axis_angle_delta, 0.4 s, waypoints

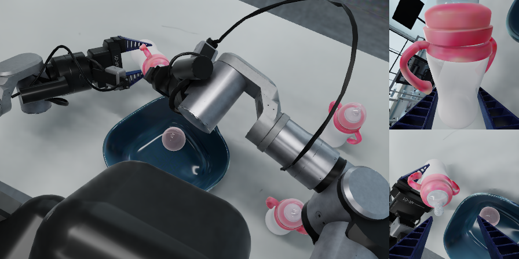R 398 156 175, 25 48 -84, -1 -87 -50, 79. L 482 250 108, 70 -65 -30, -60 -32 -73, 60. Camera 90 -62 1037, 28 14 -95, 44 -90 0

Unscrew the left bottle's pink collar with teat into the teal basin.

right position: 1.4 1.3 1.3; rotation: 0.75 -0.46 -0.47 8.5; gripper: 8.0
left position: 0.0 0.0 0.0; gripper: 1.9
